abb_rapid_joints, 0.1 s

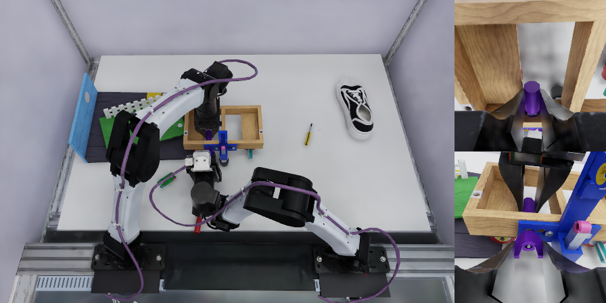R joints 73 135 66 72 74 -9, 291 93 76, 100 0 2, 0 -99 11, 31. L joints -31 122 104 -60 -7 -31, 368 93 82, 23 1 -97, 1 -100 -1, 18. Camera -181 12 955, 48 2 -88, 1 -100 -2
T_ROB_R: MoveAbsJ [73.2,134.5,65.6,72.2,73.6,-9.5], vmax, fine, tool0;
T_ROB_R: g_MoveTo 31.4;
T_ROB_L: MoveAbsJ [-31.2,121.7,103.8,-60.2,-6.6,-30.8], vmax, fine, tool0;
T_ROB_L: g_MoveTo 17.6;

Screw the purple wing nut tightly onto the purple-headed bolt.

T_ROB_R: MoveAbsJ [72.4,132.2,61.6,72.8,72.0,3.4], vmax, fine, tool0;
T_ROB_R: g_MoveTo 20.2;
T_ROB_L: g_MoveTo 2.7;
